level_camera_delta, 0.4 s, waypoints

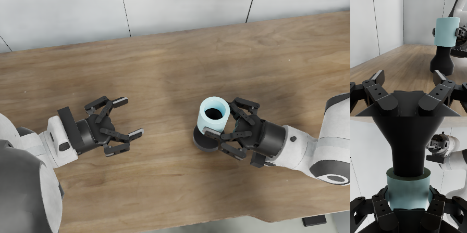R 85 698 297, -93 -18 32, -33 -1 -94, 61. L -103 764 330, 89 9 45, 45 -1 -89, 85. Camera 848, 0 92 39, 100 0 0

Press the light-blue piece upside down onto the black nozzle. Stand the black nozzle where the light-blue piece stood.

R512512490500499500460 L500500500500498500499
